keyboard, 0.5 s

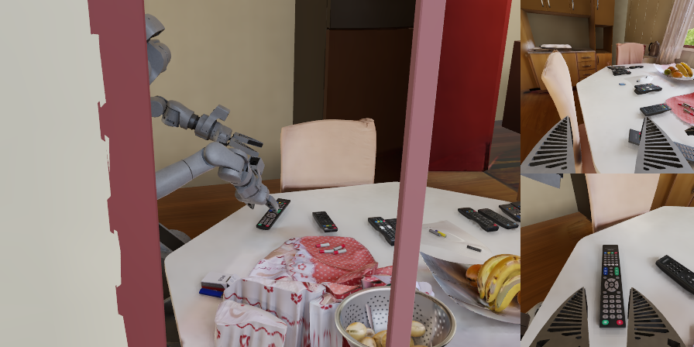R 13 769 1777, 27 69 68, 93 1 -37, 74. L -8 647 2027, 92 38 -12, -12 -3 -99, 119. Camera 834, 0 34 94, 100 0 0

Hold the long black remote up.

R> d6 f12 w8 x9
